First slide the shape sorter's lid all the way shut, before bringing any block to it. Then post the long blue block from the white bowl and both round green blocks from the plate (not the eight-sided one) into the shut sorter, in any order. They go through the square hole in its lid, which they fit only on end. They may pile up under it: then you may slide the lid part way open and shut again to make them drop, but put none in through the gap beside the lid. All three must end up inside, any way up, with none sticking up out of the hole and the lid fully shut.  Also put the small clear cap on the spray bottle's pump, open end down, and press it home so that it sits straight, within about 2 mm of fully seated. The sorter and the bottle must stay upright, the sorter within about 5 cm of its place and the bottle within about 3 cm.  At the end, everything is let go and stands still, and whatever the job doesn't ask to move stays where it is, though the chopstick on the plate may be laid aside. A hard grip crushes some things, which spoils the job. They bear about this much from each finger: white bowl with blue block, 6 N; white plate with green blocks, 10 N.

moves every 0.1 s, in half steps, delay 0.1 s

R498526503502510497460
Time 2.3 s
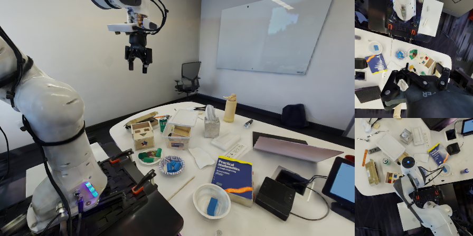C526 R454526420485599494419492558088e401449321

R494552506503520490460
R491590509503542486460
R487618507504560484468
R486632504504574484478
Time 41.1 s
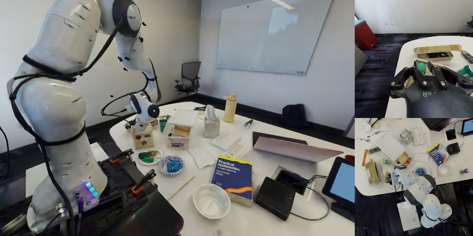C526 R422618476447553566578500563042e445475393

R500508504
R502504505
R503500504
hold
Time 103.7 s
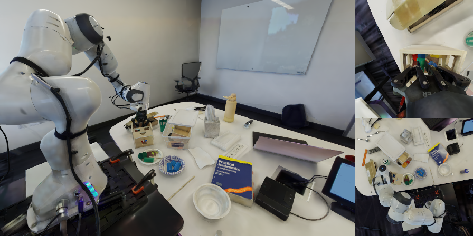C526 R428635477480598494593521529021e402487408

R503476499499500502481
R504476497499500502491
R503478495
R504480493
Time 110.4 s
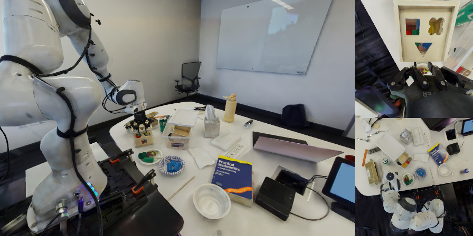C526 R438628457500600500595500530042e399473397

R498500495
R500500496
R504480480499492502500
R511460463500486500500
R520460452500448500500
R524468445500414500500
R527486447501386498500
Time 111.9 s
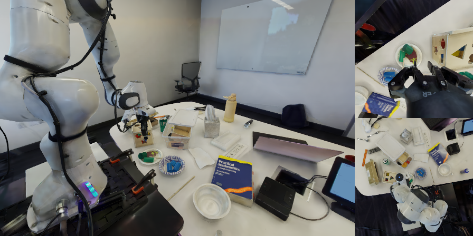C526 R449626440502600502477498597042e421465390

R528514463508362498500
R528516463507362499500
R528516463507362499500
R527516464509362500500
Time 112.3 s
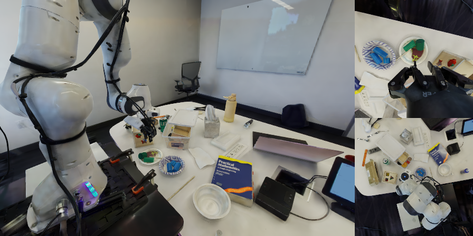C526 R453628434499600505419497558042e435465386

R525518468511362501500
R522522469510362503500
R521526470509362505500
R520530472506362506500
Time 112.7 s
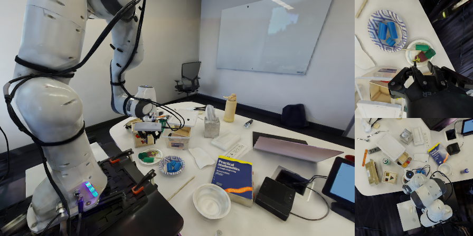C526 R458629427495600505401496490042e448465380

R519532474505362507500
R521532479504362509500
R522532485504362509500
R522534489504370509500
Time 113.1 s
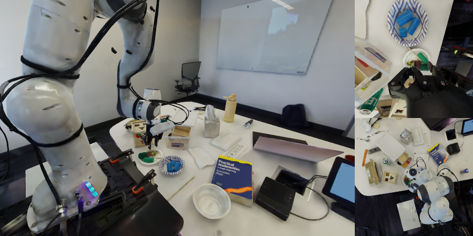C526 R461631421491600501426494433042e456466374

R519538495504376509500
R511550504504408509500
R502562513504438509500
R496554520505466507500
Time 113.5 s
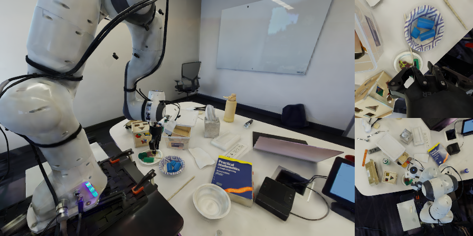C526 R466635415491599493482492402042e464470370

R495544522505482507500
R495530522504490505500
R495522525504494505500
R496518523505496503500
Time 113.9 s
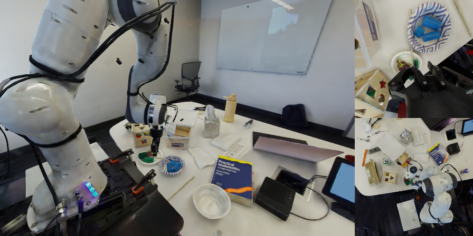C526 R466639415489599492492492401042e467473371

R496516520505496503500
R495516518
R494512515
R497508510
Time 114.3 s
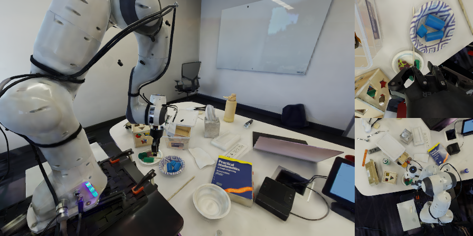C526 R465640417489599493494493400042e468475372

R500504504
hold
hold
R500496500
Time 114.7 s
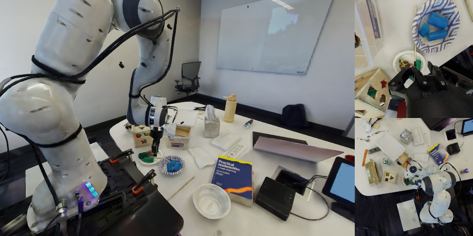C526 R465641418488599494494494400042e469476373

R500496500
R500496500
R499496497
R499496497
R501496498
R499496497
R499496497
R499496497
R499496497
R499496497
R499496497
R499496497
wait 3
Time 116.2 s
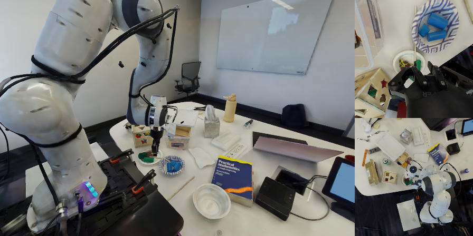C526 R465641418488599495494494400042e469476373

hold
hold
hold
R501514503500500500460
R500528504500500500460
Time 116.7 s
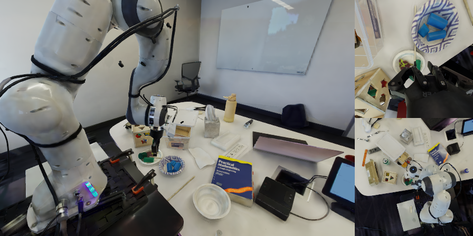C526 R465641418488599495494494400041e468476373

R502546505500500500461
R501560507499502502471
R500566509499502502481
R499568511501504503492
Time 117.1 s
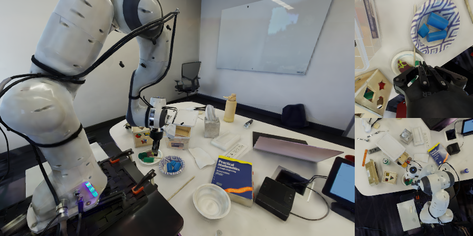C526 R465643417489599494495493400009e468477375

R500560509
R500552509
R502540508
R502532508
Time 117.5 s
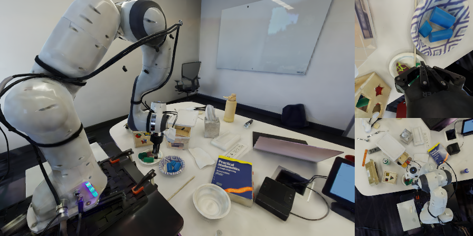C526 R465649417488599494495493400000e470482379

R502524508
R502522508
R501520507
R501520507
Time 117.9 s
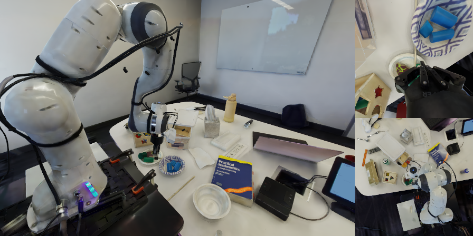C526 R465650417488599494495493400000e470484380

R499518506
R500516504
R501510503
hold
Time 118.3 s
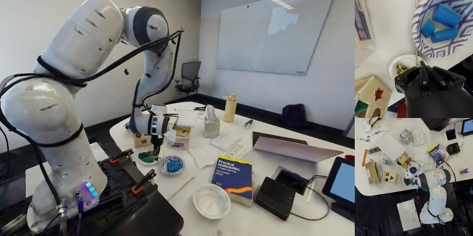C526 R465653418488599494494494400000e471486381

hold
R500496500
R500494500
R500496500
R500496500
R500496500
R500496500
R500496500
R500496500
R500496500
R500496500
R501496498
R501496498
R501496498
R499496497
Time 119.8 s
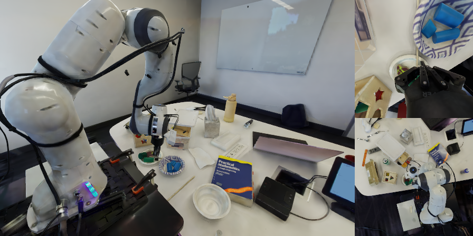C526 R465653418488599495493494400000e472486381

R497498496
R497498496
R497498496
R497498496
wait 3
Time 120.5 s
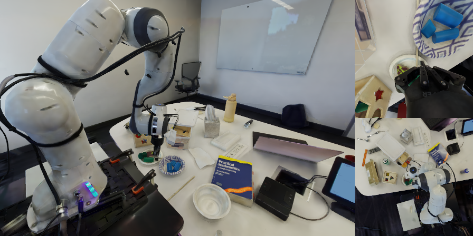C526 R465653418488599495493494400000e471486381

hold
hold
R500502500498500499520
R500502500498500499520
R500502500498500499516
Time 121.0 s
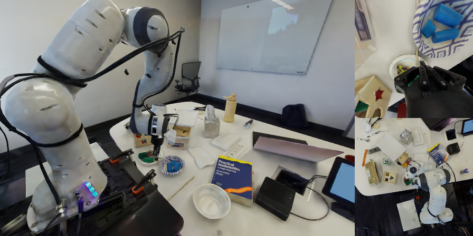C526 R465653418488599495493494400008e471486381

R500502500498500499507
hold
hold
hold
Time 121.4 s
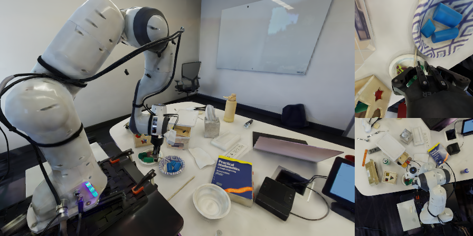C526 R465653418488599494493493400020e471486381

hold
R504500500
R504500500
R504500500
R504502500500500500514
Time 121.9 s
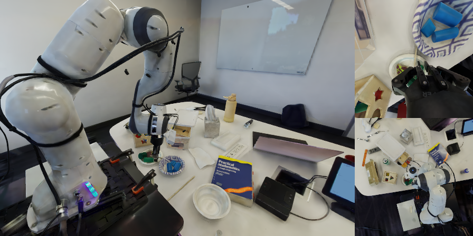C526 R465653418488599494493493400020e471486381

R503504499500500500514
R502504501502500501527
R500504500502498501517
R499504502502498501516
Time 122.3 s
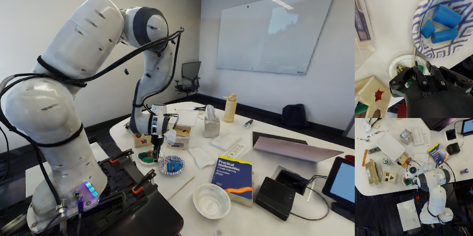C526 R465653418489599494493493400039e471486381

R499504502502498501507
R499504502
R499504502
R499504502
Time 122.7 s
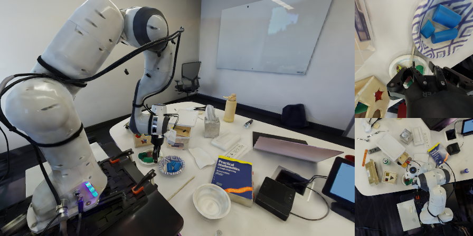C526 R465653418489599494493493400050e471486381

R499504502
R499504502
R499504502
R499504502
R488504505502500505500
R478502506502502513500
R470500509502502517500
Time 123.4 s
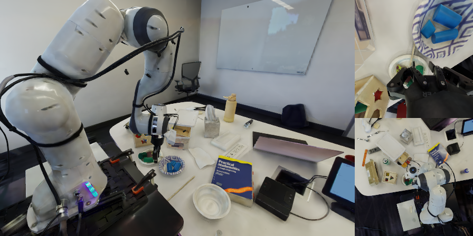C526 R465653418488599494494493400050e471486381

R466500508501504519500
R467498507500506521500
R464498507500506521500
R463496509499504522500
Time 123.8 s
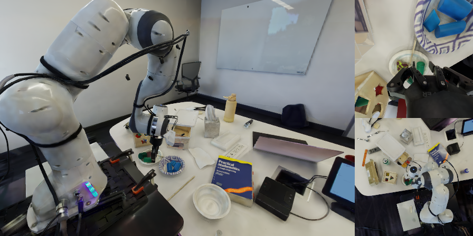C526 R461653419482598496495495400050e475488377

R463496509499504522500
R468498508497504517489
R474502506499504511489
R480504503498504508492
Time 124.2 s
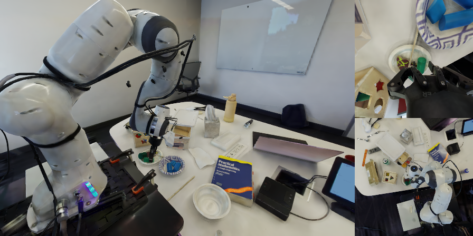C526 R457653420474596496495495400047e480490372

R485504503497502505500
R488500505
R492498507
R493496505
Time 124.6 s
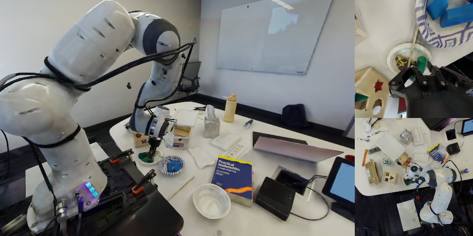C526 R456654419472596496494494400039e481491372

R493496505
R493496505
R494496503
R495498502
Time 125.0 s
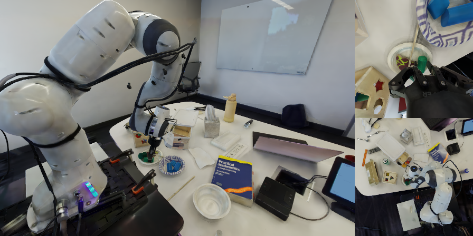C526 R455653420471596496494494400039e481491372

hold
hold
hold
hold
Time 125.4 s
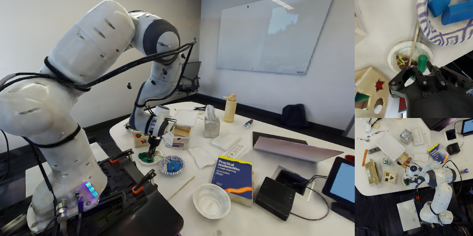C526 R454653420471596496494493400039e481491372

R501500498500500500461
R501502498502500501461
R501502498502500501464
R500502500502502501471
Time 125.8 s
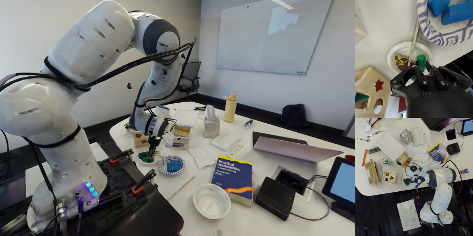C526 R454653420471596495494493400029e481491372

R505476496500502500471
R508448493500502500471
R508414493501514498490
R510386490500522496490
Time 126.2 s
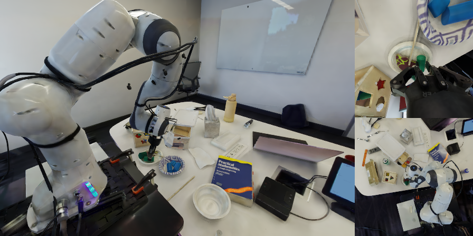C526 R455652421470595496493494400029e481491371

R505382491496550491490
R497388494492574486490
R486408504486600483490
R477424517487614482490
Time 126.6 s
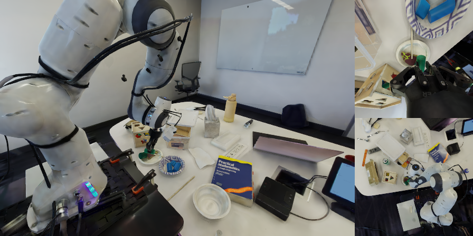C526 R456638423470595504466494406029e476479364

R473434524484622480490
R477440529483626481490
R481440530480628482490
R486438533482628483490
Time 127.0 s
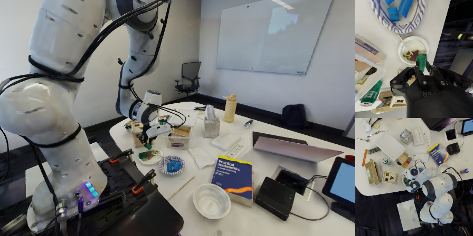C526 R452632427479597510423490437029e465471370

R490436534481628485490
R489436535482628488490
R486436538481628494490
R483438539479628497490
